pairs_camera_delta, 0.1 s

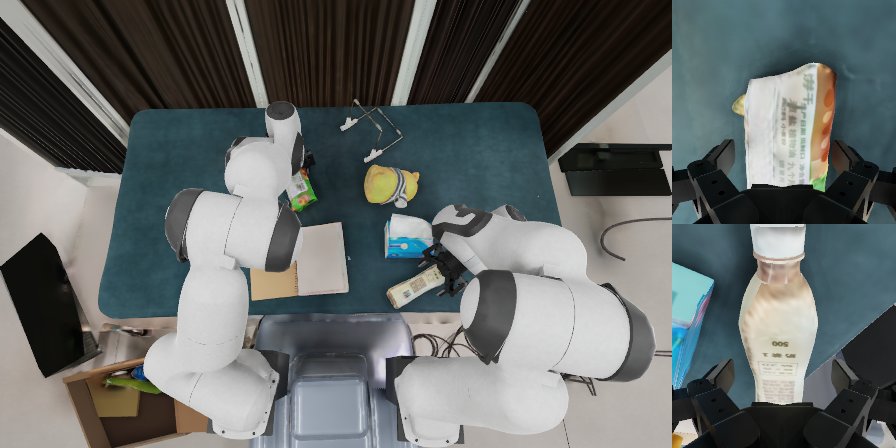R 270 158 1124, -42 53 73, 48 82 -32, 85. L -137 -156 1262, 0 37 93, 93 -34 14, 85. Camera 1169, 0 -34 -94

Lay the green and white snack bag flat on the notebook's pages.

R: position x=-10 y=+6 z=+10 rotation rx=+0.6 ry=-0.6 rz=+0.5 grip=-1 | L: position x=+3 y=-1 z=+13 rotation rx=+1.5 ry=+0.7 rz=+0.7 grip=+1
